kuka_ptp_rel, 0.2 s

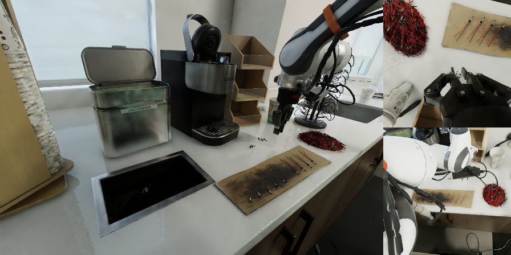R joints 6 16 -21 -121 9 136 -28, 556 -142 58, 0 1 -100, -12 99 1, 30. Camera 262 484 331, 74 -53 -42, -56 -83 4

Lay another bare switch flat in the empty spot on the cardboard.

PTP_REL {A1 -0.12, A2 1.84, A3 1.01, A4 0.79, A5 0.45, A6 0.95, A7 -0.80}
GRIP(30.0)
